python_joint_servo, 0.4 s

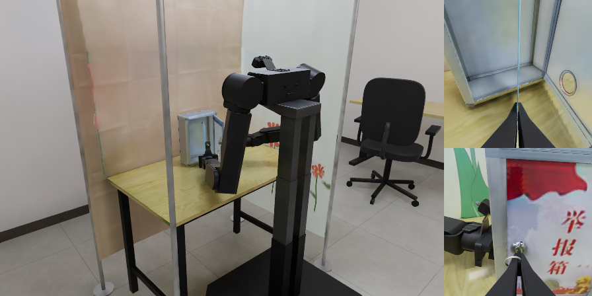R joints -18 34 45 -84 -27 32 -16, 508 -60 149, 40 92 -1, 92 -40 2, 4. L joints 3 -10 -27 81 10 -5 1, 558 41 72, 86 -49 -16, -50 -87 1, 0. Torso joints 40. Base. Camera -774 1047 737, 72 -60 -34, -64 -77 0
right.servo_j([-0.314, 0.591, 0.780, -1.467, -0.472, 0.566, -0.287])
right.gripper.move(0.004)
left.servo_j([0.055, -0.170, -0.474, 1.409, 0.171, -0.081, 0.026])
left.gripper.move(0.000)
torso.move(0.040)
base.move(0.000, 0.000, 0.000)

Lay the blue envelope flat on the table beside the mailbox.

right.gripper.move(0.000)
left.servo_j([0.015, -0.192, -0.468, 1.458, 0.173, -0.079, 0.025])
